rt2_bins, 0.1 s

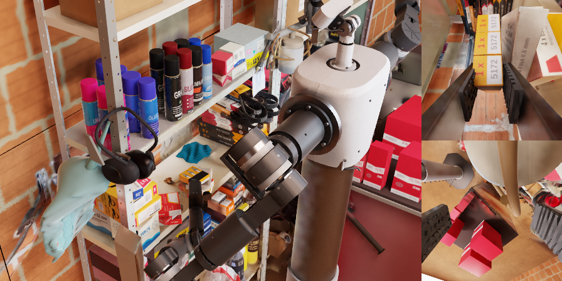R 338 -504 484, -2 0 -100, 65 -76 -1, 80. L 449 98 94, 62 -78 -1, -1 0 -100, 23. Camera -511 1331 1360, 48 -67 -57, -81 -59 0

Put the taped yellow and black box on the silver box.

0 128 128 128 128 128 128 0 130 126 126 128 128 128 227
